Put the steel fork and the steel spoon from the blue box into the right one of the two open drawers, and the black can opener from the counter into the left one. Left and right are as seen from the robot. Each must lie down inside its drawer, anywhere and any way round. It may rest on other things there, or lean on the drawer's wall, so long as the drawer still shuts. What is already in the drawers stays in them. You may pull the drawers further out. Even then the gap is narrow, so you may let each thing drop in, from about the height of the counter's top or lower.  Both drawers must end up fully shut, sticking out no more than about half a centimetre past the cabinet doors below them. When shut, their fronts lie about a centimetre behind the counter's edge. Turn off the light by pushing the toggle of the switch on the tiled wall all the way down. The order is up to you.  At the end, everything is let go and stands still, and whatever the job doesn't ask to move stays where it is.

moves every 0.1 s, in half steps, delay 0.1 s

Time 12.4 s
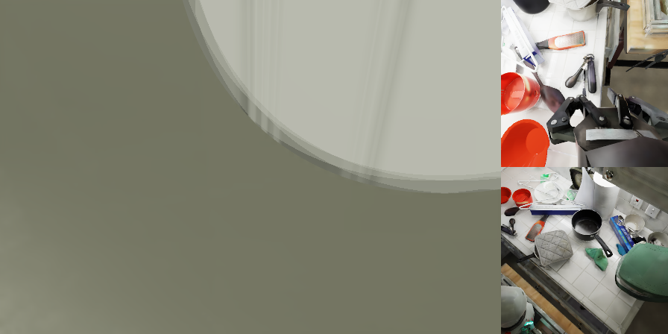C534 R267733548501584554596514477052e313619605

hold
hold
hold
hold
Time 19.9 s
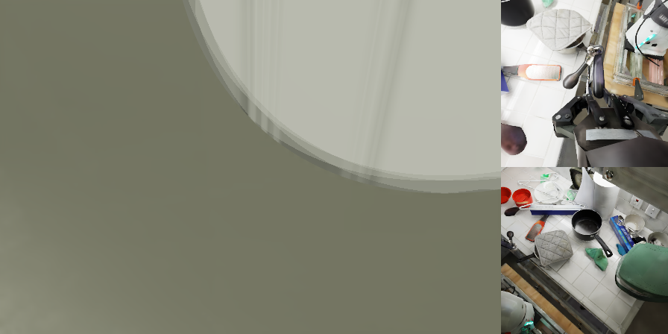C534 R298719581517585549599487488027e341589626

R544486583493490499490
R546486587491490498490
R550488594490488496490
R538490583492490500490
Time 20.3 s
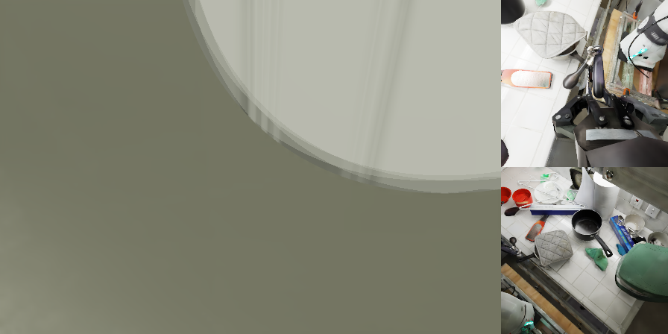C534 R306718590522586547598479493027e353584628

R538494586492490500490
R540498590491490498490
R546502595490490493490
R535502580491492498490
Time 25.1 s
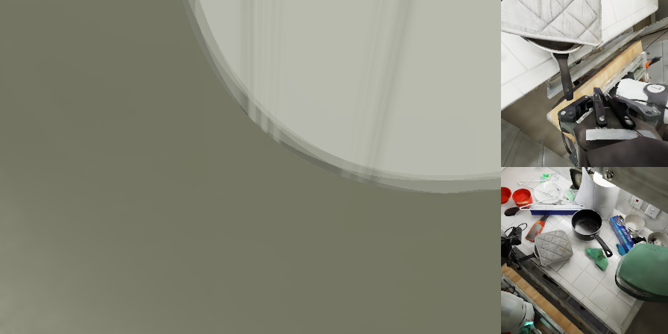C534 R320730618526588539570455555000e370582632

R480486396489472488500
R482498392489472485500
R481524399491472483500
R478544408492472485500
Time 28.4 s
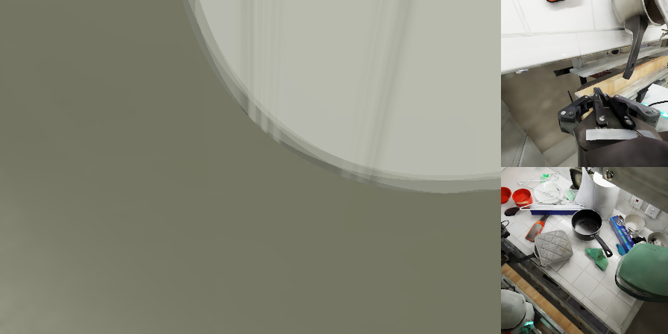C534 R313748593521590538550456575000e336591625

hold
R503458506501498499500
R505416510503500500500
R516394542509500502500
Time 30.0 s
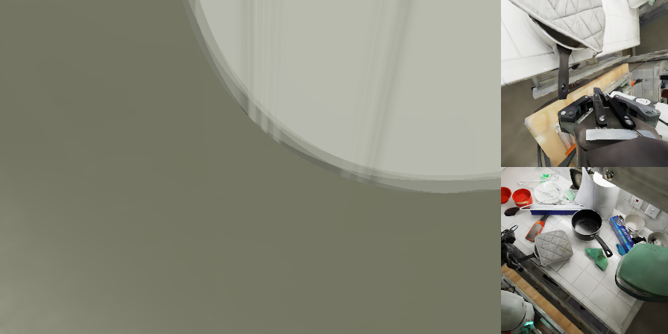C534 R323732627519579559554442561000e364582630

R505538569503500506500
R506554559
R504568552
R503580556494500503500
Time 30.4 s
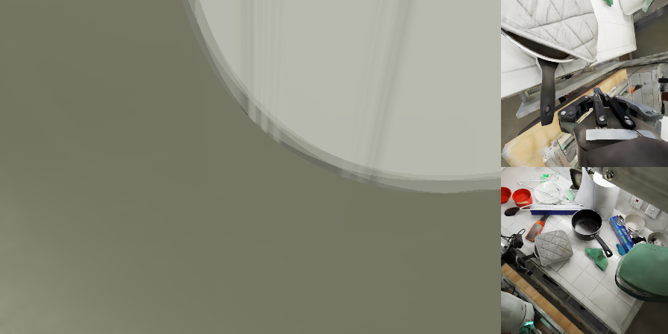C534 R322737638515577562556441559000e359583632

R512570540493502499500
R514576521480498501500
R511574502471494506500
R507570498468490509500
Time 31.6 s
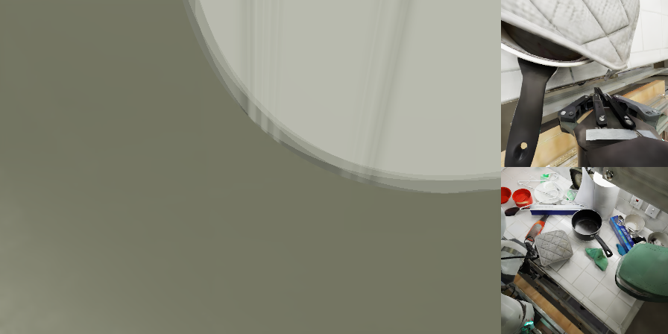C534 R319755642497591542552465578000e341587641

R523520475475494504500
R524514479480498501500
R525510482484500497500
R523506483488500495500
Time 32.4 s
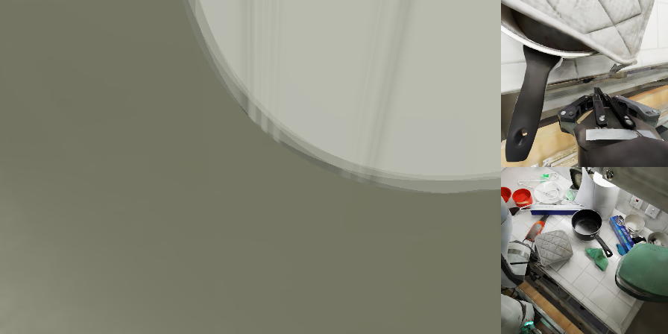C534 R319757639493594535550473582000e339588643

R515502495496500496500
R510502498
R504500498
hold
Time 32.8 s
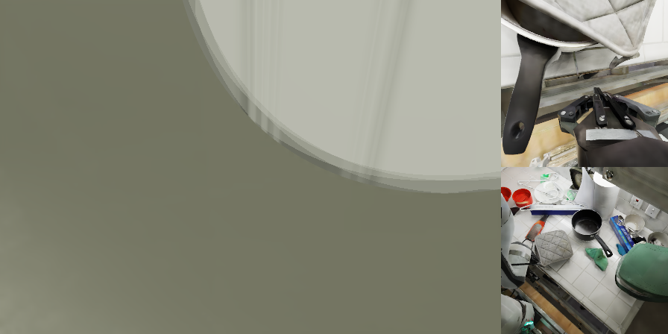C534 R322758638495595532550475583000e338588643

hold
hold
R494514503496494507500
R489528506494490513500
R488542508491490516500
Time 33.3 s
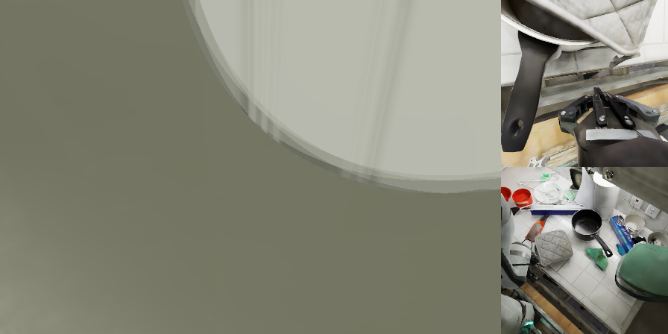C534 R322758638492595531548476584000e337589644

R483554507491492516500
R478560504492494515500
R475564501494496513500
R470560500495502514500
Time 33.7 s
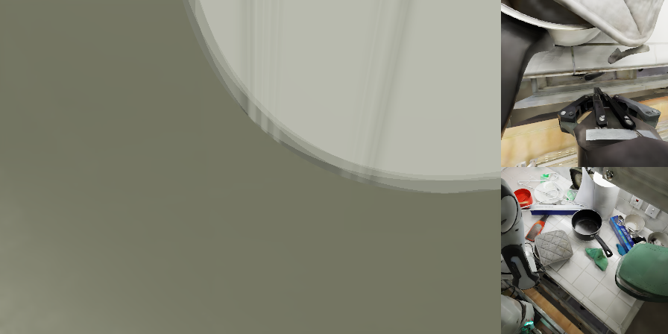C534 R321763640483595526545484588000e330593647

R467562500498506517500
R466558499500512521500
R463544496501514525500
R459530495501514528500e451540491
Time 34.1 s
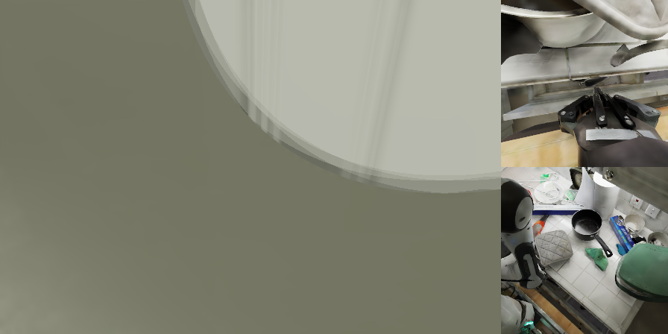C534 R318770643475593526549489587000e322599650

R464518492501510523500e468526485
R466510493501510523500
R463506493501508523500
R462504495503508524500
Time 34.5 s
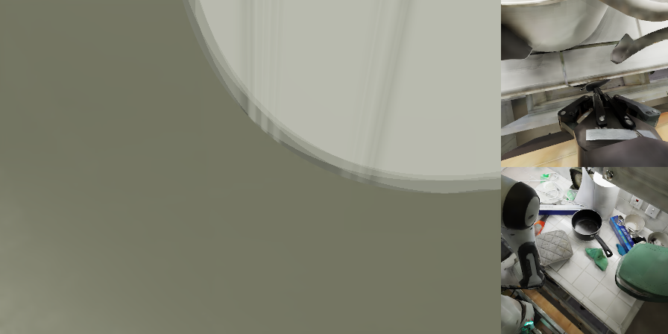C534 R316772644469591529555492583000e318602650

R462504495501508525500
R467504492501508523500
R473504489500504518500
R478504486501502514500
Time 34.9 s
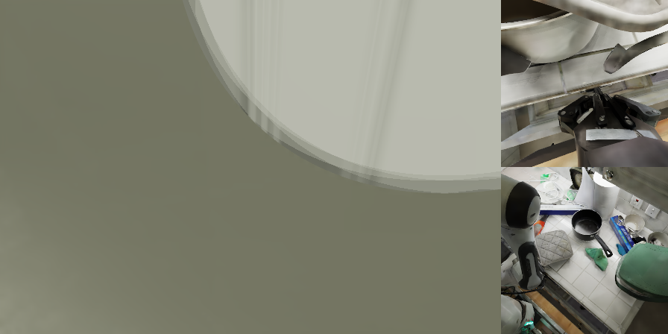C534 R313772645464588531559495581000e316603650

R481502485501500511500
R482500484500498508500
R482500484500498508500
R481500485500498508500
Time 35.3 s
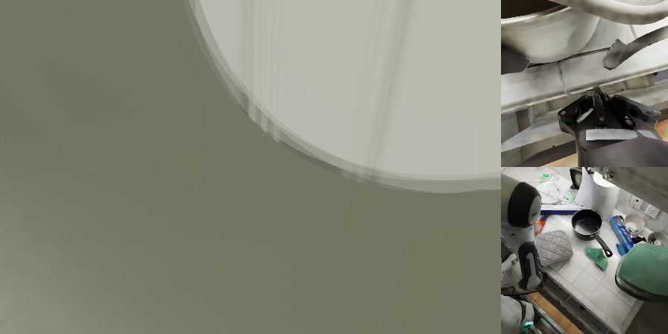C534 R313773645463587532559496581000e315604649

R484500488499498507500
R490502491
R494502497
hold
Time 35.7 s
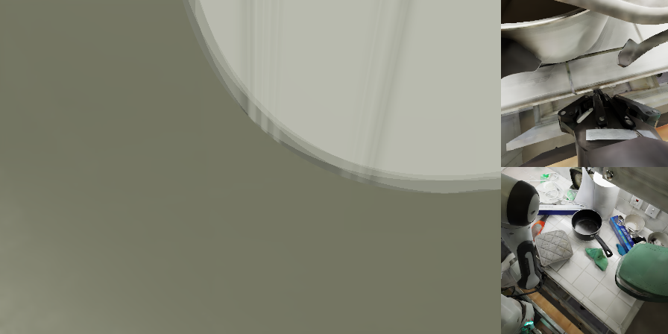C534 R311772643460586531558498581000e315605648

hold
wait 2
R499504507504506501500
R496508513507510504500
R495512517510514507500
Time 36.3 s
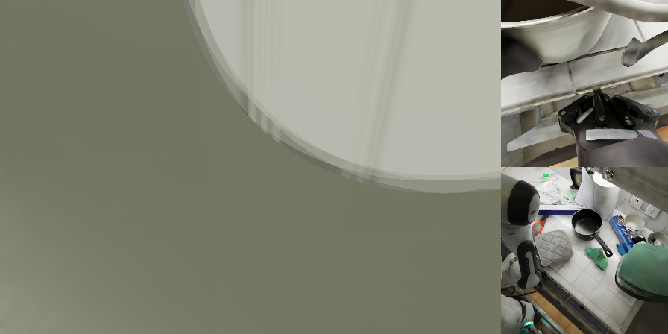C534 R311773643459586531559499581000e314605648

R491514519515516508500
R491510513513514506500
R489510512513512506500
R488510513512514508500
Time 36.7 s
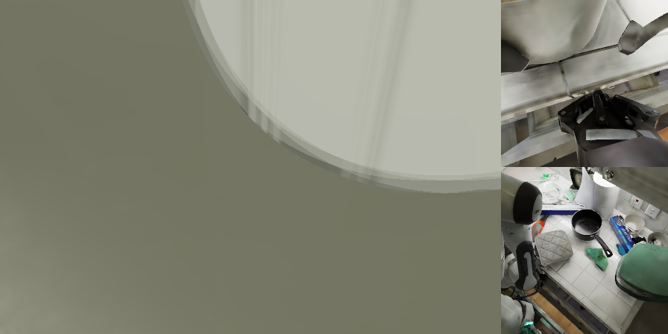C534 R311775645459583538564496577000e311609647

R488508513510512507500
R489506512507510504500e489512479
R500500500500500500500
hold
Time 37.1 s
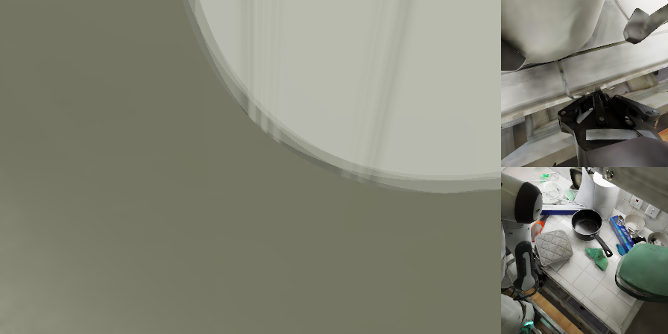C534 R311775645458582540565496576000e309610646

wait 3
R499504504
R497506506501496499500
R496510510
R495514514503494500500
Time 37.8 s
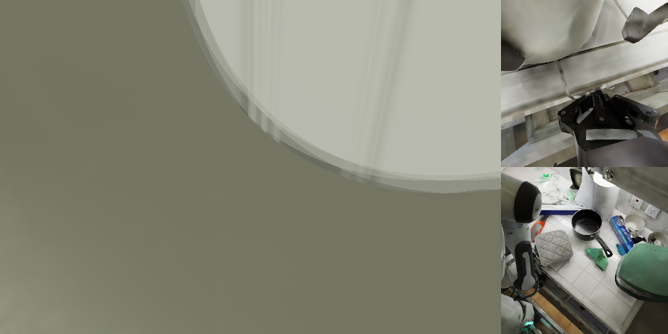C534 R310775645458582539565497576000e309610645

R494516519504492498500
R494518522507492498500
R493520526508492500500
R500500500500500500500
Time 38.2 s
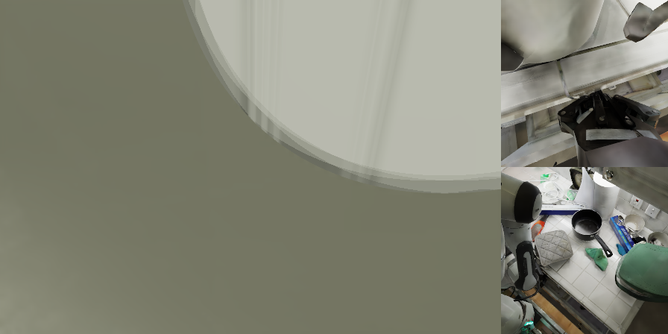C534 R310776645457582538564498577000e309611645

hold
R503492494
R503492494
R508486488497494494500
R510478482494490489500
R517472478492484482500
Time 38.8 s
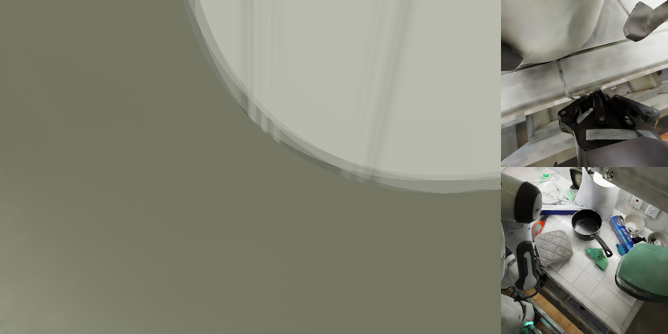C534 R310776645457582537564498577000e309610645

R526468477492480474500
R533466484494478468500
R538466494494476465500
R541468499495476463500
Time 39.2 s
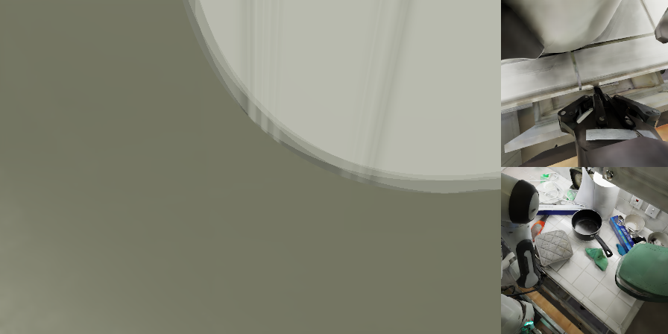C534 R313775640465589529556495583000e313606646

R541468502495476463500
R540470501497480468500
R535472500497482470500e539464495
R537476495497488473500
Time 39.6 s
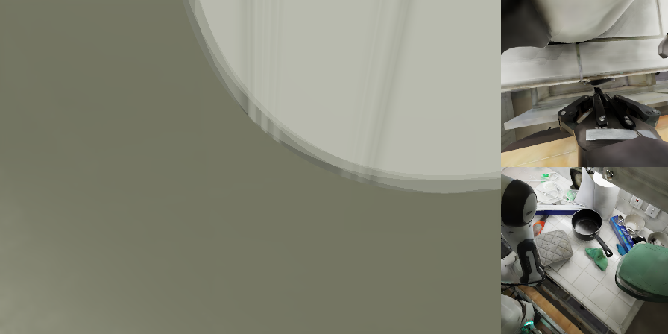C534 R317773639476594524546489588000e317602647

R538480491497492476500
R536482487497494479500
R537484485496494480500
R537484485496496483500
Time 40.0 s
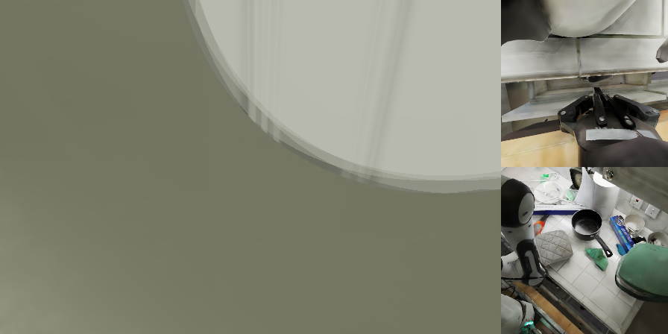C534 R319772639482596523543487589000e319601647

R537484485496496483500
R537484485496496483500
R537484485496496483500
R532484488498498485500
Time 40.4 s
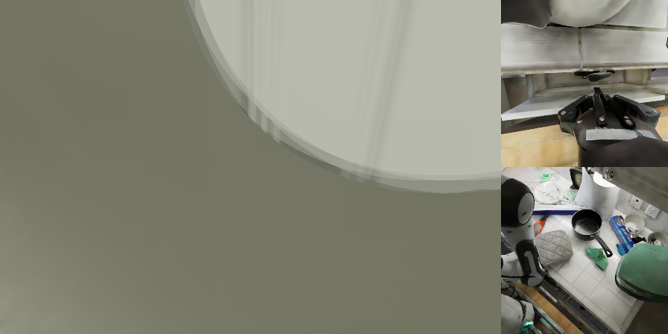C534 R322772638487597522541485590000e319601647

R526484489498498487500
R521484492498498490500
R518484492497498492500
R518484492497498492500
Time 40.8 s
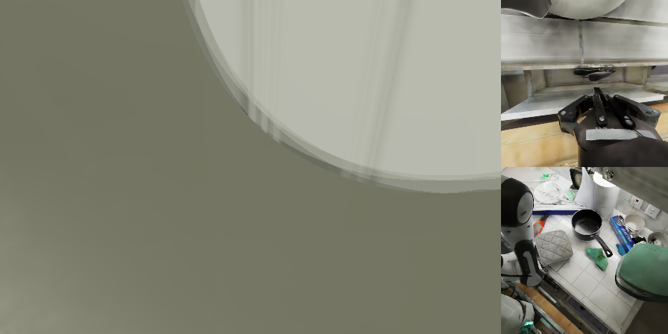C534 R323772638488597522541485590000e319601647

R518484492497498492500
R517486493498498493500
R512488495
R510490498
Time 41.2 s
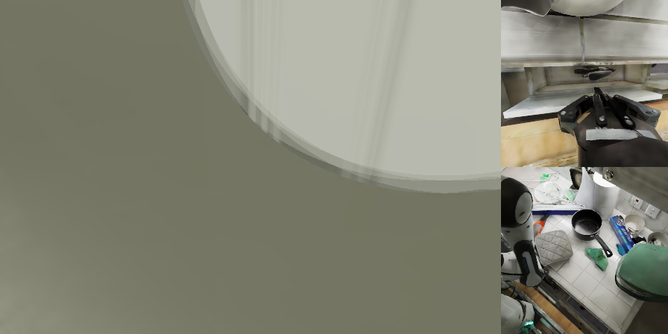C534 R325771637492598520540485590000e320600647

R507494501
R506498503
R502500504
hold
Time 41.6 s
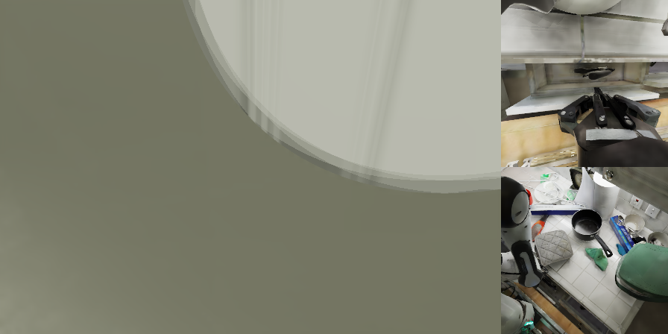C534 R326769636492598520539484591000e321599646

R499502504
R499502501
R499502501
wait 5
R485510508502506513500
R471518511505514524500
R456524516506520535500
R447528511504524541500
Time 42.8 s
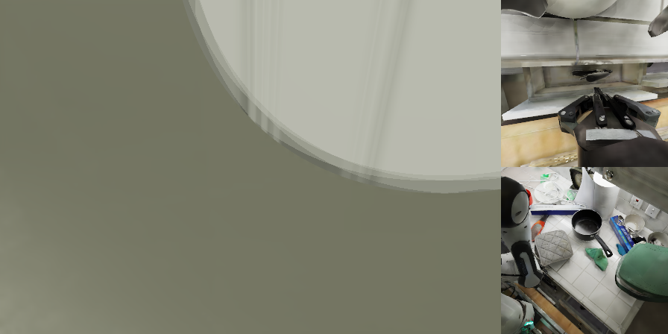C534 R325770639488596524543484589000e321599646

R456524504500518533500
R456522501497518533500
R455520500496518531500
R453518498496518531500
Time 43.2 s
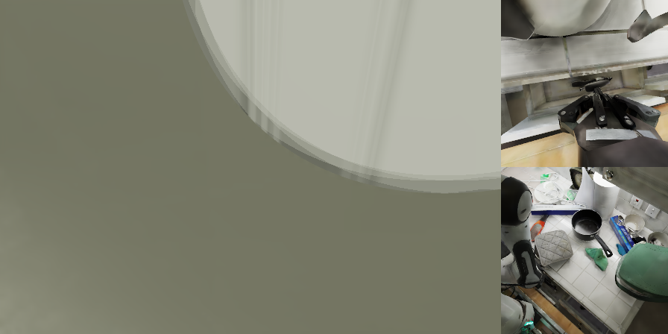C534 R319772642475592529553488584000e318602645

R461516492494514524500
R461516489493512523500
R461516489493510523500e477522493
R458516489494512524500e475524491
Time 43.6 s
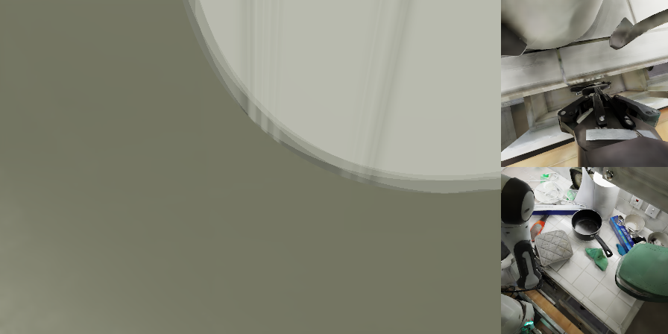C534 R317773644469590532559492580000e316603645

R458516489493510526500
R458516487493510526500
R462516482493508523500
R466514478492504517500
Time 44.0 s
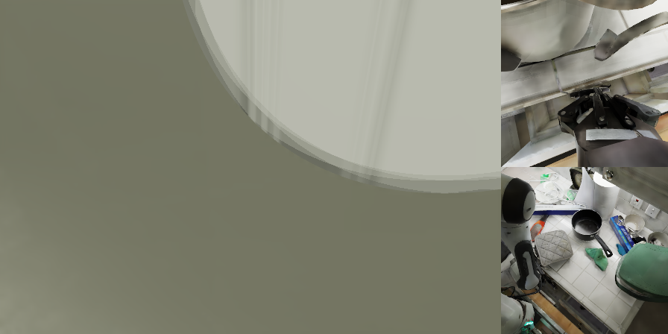C534 R314773646464586535564496577000e314605645

R470514473491502513500
R472512472491500510500
R470512473491500510500
R470512473491500510500
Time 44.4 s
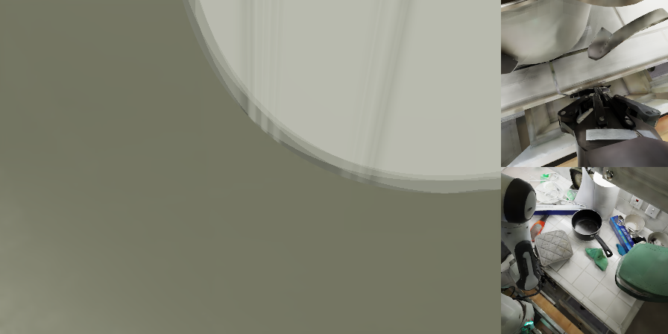C534 R314773646463586535564497576000e314606645

R476512476492500509500
R484510482495502506500
R494508492
hold
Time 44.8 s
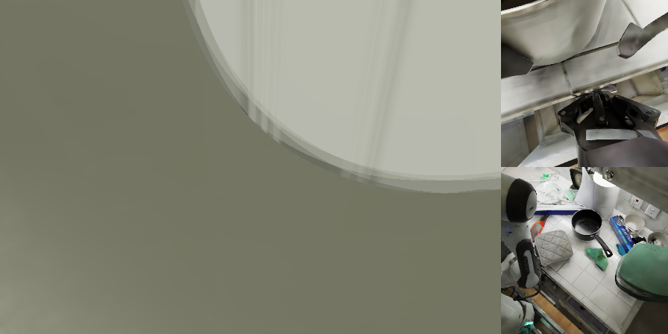C534 R311775642459586532564502577000e312607644

R503500503
R503496506
R502496504
R502494504
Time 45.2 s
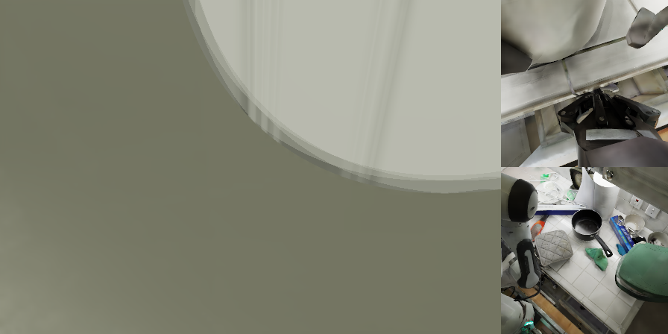C534 R311775642459586532565503576000e312608644

R502494504
R502494504
R502494504
R502494504
R502494504
R513490501501494490500
R524484495499488480500
R536476490500482470500
R538466488500478465500
R538452488501478460500
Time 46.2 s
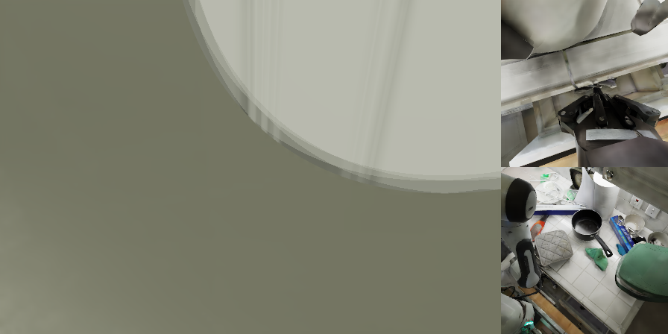C534 R314775640465589529561498579000e314606644

R535440488502480459500
R515418489507486463500
R497400489513490468500
R487416488510492482500
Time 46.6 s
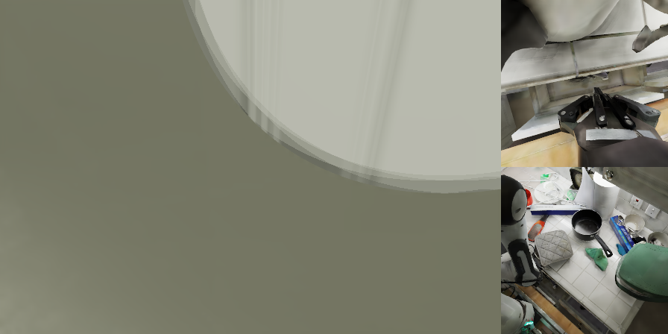C534 R320768639483594529554484583000e322598644

R485438487504492493500
R495464490500492497500
R504482498498494496500
R506492500
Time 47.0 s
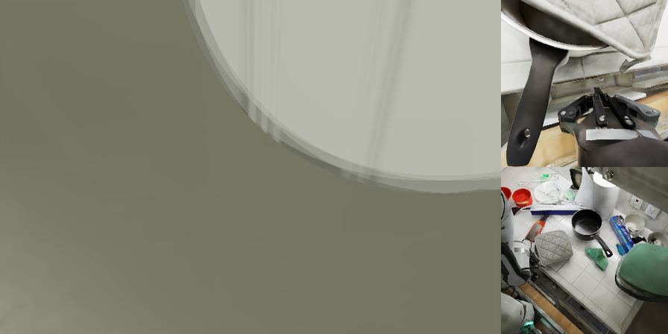C534 R318760638486593533551479583000e334591641

R503494497
R500496497
R498496496
R497496497
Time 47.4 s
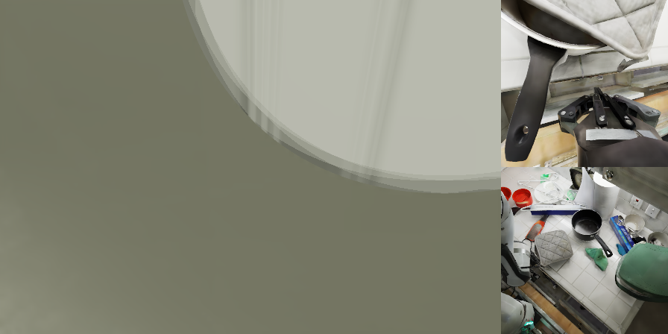C534 R318760638487594532550478584000e335590641

hold
hold
hold
hold
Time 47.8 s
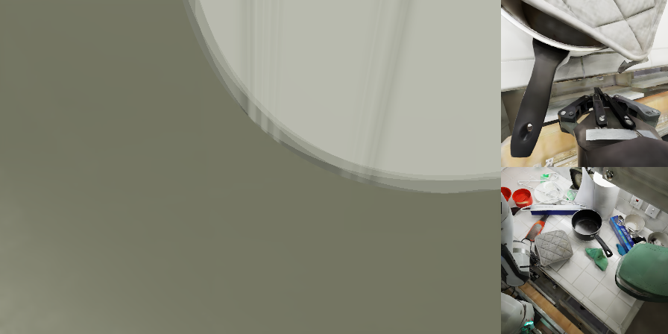C534 R318759637487594531549479585000e335590641

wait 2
R515500498500498492500
R534498495496494483500
R546500493493490475500
R552504493492488474500
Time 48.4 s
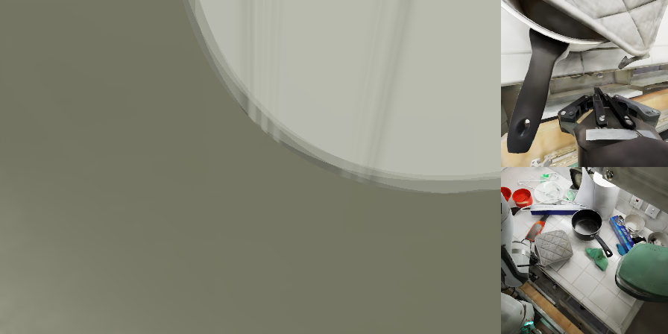C534 R321759636492595530547477585000e336590641

R545510495492490476500
R538516497492492482500
R525522499492496488500
R518528500494498492500
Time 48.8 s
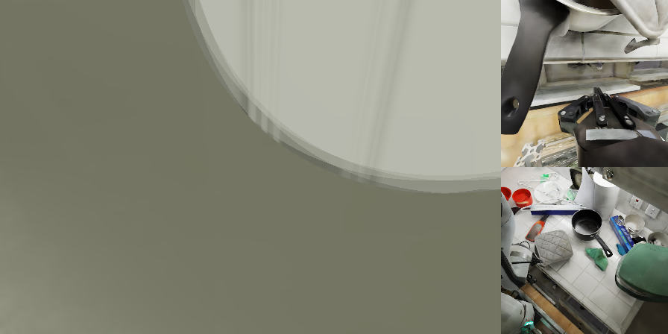C534 R326760635499596527540476589000e336590642

R513534504495498493500
R507538501494500495500
R503536500496504496500
R499530499496504496500
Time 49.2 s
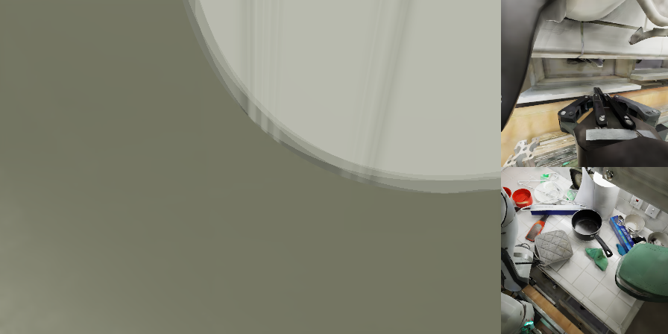C534 R328761636501597525537476590000e333591643

R490526502497504500500
R482522505499504504500
R476518508500504506500
R474518511502504507500
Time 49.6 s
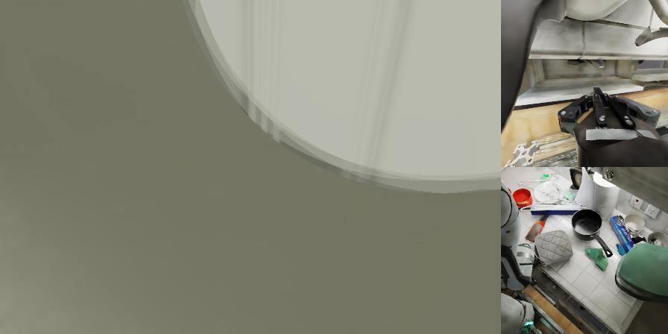C534 R327763636500597525537477590000e331592643

R479518511
R478518512
R478518515503502506500
R477518517503502506500
